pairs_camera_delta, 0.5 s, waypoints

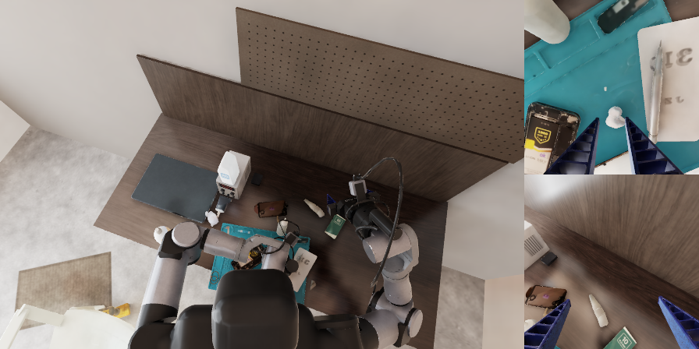R 275 59 1033, -22 -47 86, 96 -25 11, 103. L 62 332 1151, 12 25 96, 80 55 -25, 32. Camera 1216, 1 -42 -91

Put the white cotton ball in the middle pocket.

L: position x=+0 y=+8 z=+14 rotation rx=-0.3 ry=-0.3 rz=-0.5 grip=-6
